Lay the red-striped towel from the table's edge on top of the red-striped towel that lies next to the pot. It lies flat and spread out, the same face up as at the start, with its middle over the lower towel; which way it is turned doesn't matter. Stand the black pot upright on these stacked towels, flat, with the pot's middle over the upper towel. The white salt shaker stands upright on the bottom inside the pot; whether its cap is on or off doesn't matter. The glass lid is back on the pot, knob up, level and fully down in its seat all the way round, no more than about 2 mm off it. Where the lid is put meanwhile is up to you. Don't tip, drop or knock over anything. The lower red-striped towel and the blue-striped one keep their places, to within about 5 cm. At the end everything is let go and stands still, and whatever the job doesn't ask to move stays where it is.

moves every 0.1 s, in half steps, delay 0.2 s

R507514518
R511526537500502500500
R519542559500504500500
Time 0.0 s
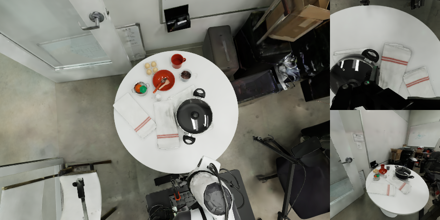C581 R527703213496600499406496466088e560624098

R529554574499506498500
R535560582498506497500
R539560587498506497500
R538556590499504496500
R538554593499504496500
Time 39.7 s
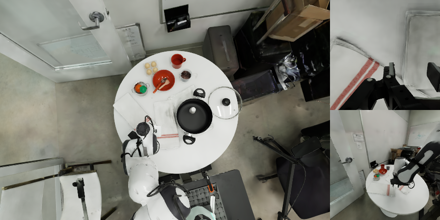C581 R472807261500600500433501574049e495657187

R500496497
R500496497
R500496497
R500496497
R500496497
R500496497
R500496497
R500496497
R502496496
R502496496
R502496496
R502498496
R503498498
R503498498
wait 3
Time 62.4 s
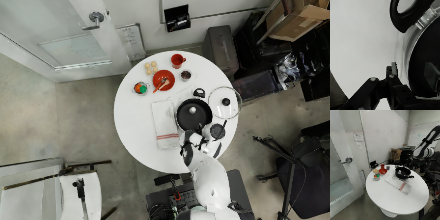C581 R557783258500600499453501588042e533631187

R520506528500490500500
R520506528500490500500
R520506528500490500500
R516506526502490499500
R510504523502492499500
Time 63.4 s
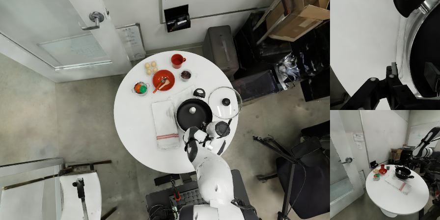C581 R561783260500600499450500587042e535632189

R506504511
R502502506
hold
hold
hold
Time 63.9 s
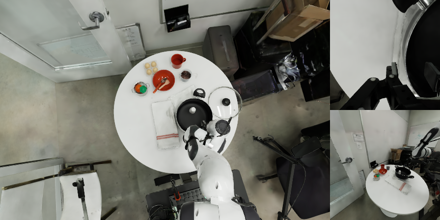C581 R562784262500600500448500586042e535633190

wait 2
R499520498
R499542498
R499558498
R503566500
R504562505
R505554509
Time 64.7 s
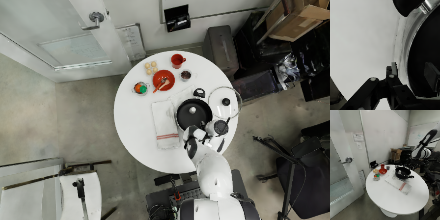C581 R561789261500600498447501585042e536636193

R503536510
R503528510
R503522510
R502522509
R503522508
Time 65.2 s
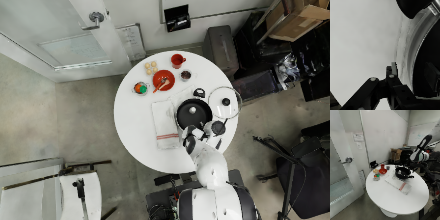C581 R561796261500600498447502585042e536641198

R502524506
R504526505
R504520505
R505514506
R505508506
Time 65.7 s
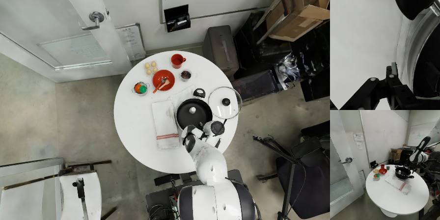C581 R561799261500600498447501585042e536643200

R503506508
R502504506
R504504505
R502504503
R503504500
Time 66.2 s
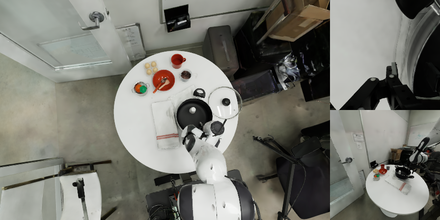C581 R561800262500600499448501585042e536644201

hold
hold
hold
hold
hold
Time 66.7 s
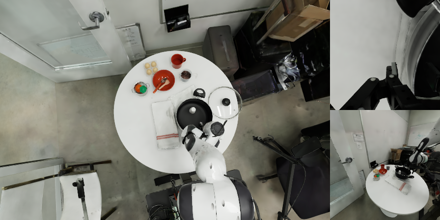C581 R561801262500600500448500586042e536644201

R500498500500500500460
R500498500500500500460
R500498500500500500461
R500498500500500500472
R500498500500500500482
R500498500500500500492
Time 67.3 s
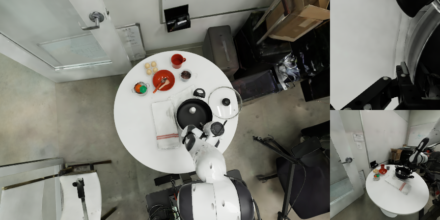C581 R561801262500600500448500586013e536644201

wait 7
R499478498
R499458498502500503496
R496434498505500503496
R491414495507500505496
R469408487507500505496
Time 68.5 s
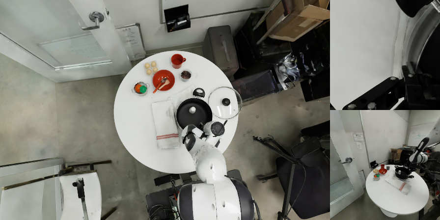C581 R562800263500600501448499586004e536642200

R448406483507498505496
R423422480505498506496
R406438475
R399454473
R399462473
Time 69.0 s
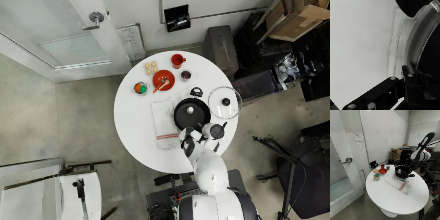C581 R555792261498600503447496585004e535637194

R400466477
R404466482506504501496
R405464486506506501496
R406464488507506499496
R404464489508504501496
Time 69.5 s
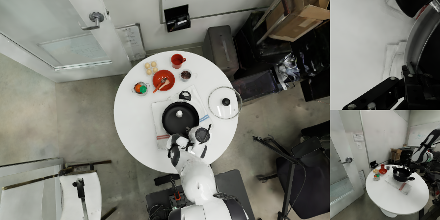C581 R535791254497600501446498584004e527634189

R404464489508504501496
R411476491508504501496
R420488492508504501496
R446488500508504501496
R469504507508504501496
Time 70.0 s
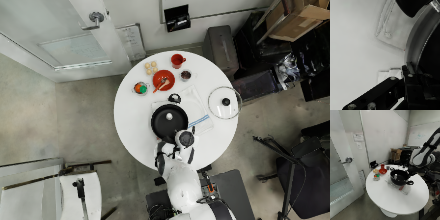C581 R518791250497600501446498584004e520634186

R488516514507506499496
R498524520507506499496
R500524523507506502496
R497520528507506502496
R494512531508504504496
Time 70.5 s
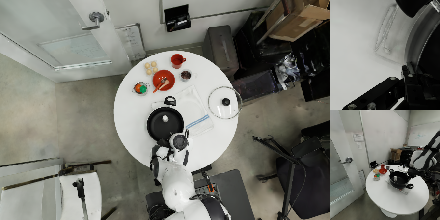C581 R515796247498600501446498584004e518636186

R492502532510502503496
R492500529507502502496
R492504525507502502496
R493508523507502502496
R493512521
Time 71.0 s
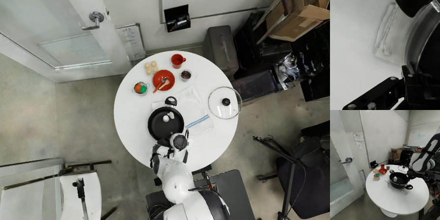C581 R515800248498600502448497585004e518639190

R497508518
R497506518
R497502518
R497502518
R497502518
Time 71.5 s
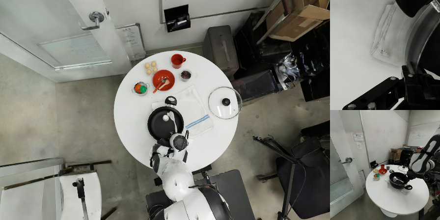C581 R515801248497600503448496585004e518640191

R497502518
R497502515
R497502512
R499502508
R501500504
hold
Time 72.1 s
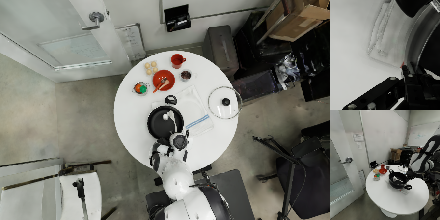C581 R514801250497600505448494585004e518641192

hold
hold
R502500499499500498532
R502500499499500498532
R500500497497500500529
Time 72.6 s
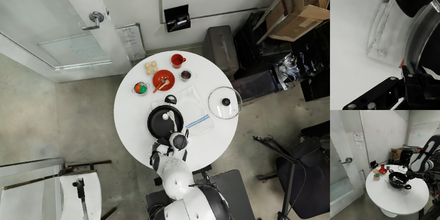C581 R514801251497600505448494585006e518641192

R504504489497500500520
R506506485494500499510
R506504485
R504502486
R501500489
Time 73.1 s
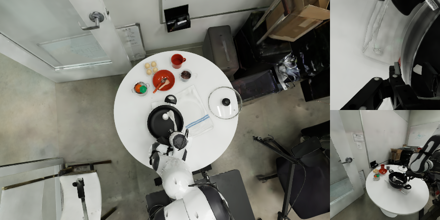C581 R514801252497600506448493585035e518641192

R497498490
R497496492
R498496494
R498494497
R499470498500496500500
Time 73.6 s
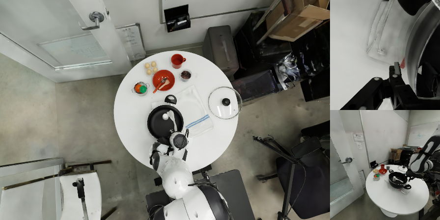C581 R514802251497600504448495585035e518641192

R499444498500490500500
R504404502500484500500
R508372504500478500500
R527382514500476500540
R543404522500476503540
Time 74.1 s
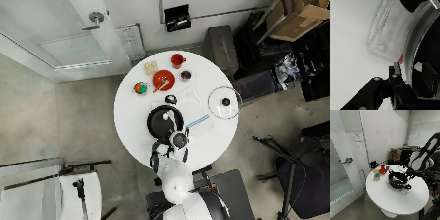C581 R515794252499600504442496581035e519637188

R562444533500478503536
R576476541500478500526
R582494552499478498517
R581502560499478498507
R579506570500476500500
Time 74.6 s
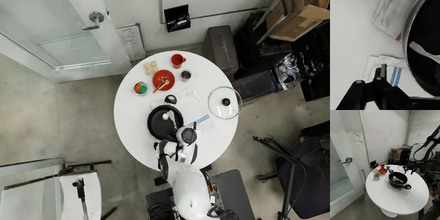C581 R526782257498600503432496573075e526629182

R578510576502476499500
R578514576502476499500
R575516575499476498500
R573518575499476498500
R572518578499476498500
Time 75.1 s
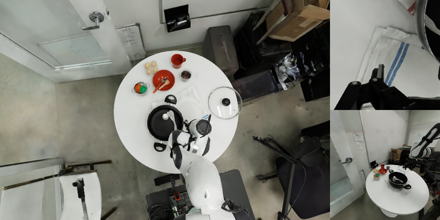C581 R542781266498600502424497564075e532632187

R571518579500476500500
R572520578500478500500
R572522578500476500500
R572524578500476500500
R572526578500474500500
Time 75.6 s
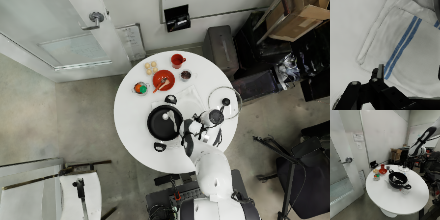C581 R556781277498600501416498555075e537636194

R571528579500474500500
R572532578500476500500
R574536579500478500500
R574540579500478500500
R572542581500478500500
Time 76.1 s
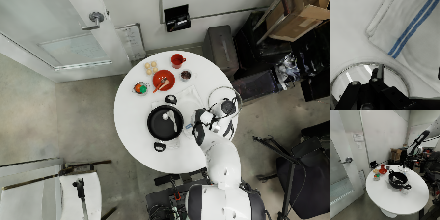C581 R571783287499600500410499544075e543643201

R571546579501478502500
R571548579501478502500
R571550579501476502500
R571550579501476502500
R571552579501476502500
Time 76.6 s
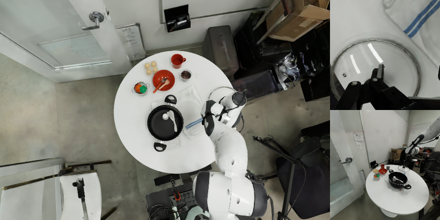C581 R585787297500600500406500533075e550652208

R570552578501478502500
R548546564501484502500
R542544559501484502500
R535540554501486502500
R531538552502486503500
